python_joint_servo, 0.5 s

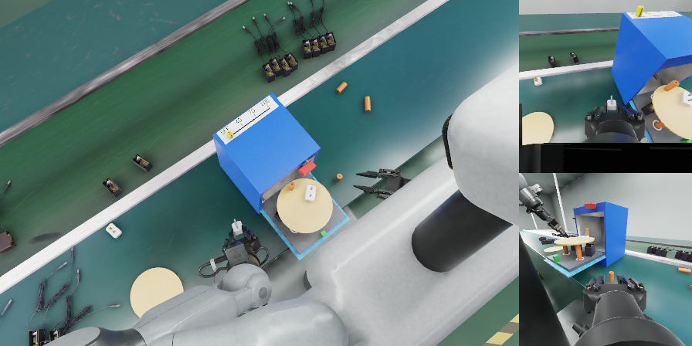R joints -120 36 12 100 17 41 3, 179 -193 59, 72 60 -34, 64 -77 0, 37. L joints -30 -24 129 -138 -86 -15 -49, 256 181 125, 54 -23 -81, -26 -96 10, 26. Camera 89 247 1242, 22 -18 -96, -58 -81 1
right.servo_j([-2.102, 0.630, 0.202, 1.753, 0.294, 0.716, 0.051])
right.gripper.move(0.037)
left.servo_j([-0.524, -0.411, 2.253, -2.400, -1.498, -0.260, -0.857])
left.gripper.move(0.026)

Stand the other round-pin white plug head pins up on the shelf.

right.servo_j([-2.120, 0.668, 0.253, 1.752, 0.300, 0.702, 0.002])
right.gripper.move(0.036)
left.servo_j([-0.270, -0.418, 2.309, -2.399, -0.871, -0.439, -0.987])
left.gripper.move(0.015)
